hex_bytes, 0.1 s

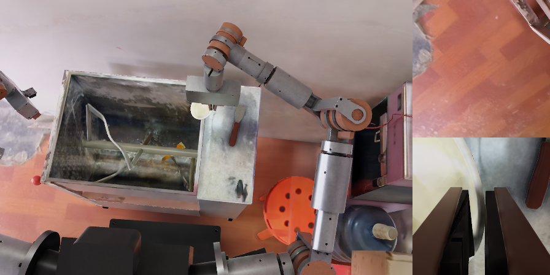R 20 1077 418, 1 100 0, 99 -1 -11, 5. L -603 1235 472, 0 100 0, 68 0 -73, 72. Camera 1265, 0 96 28, 100 0 0

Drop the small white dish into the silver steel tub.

7F17B77D480D8037F2FFF800800800800800800006
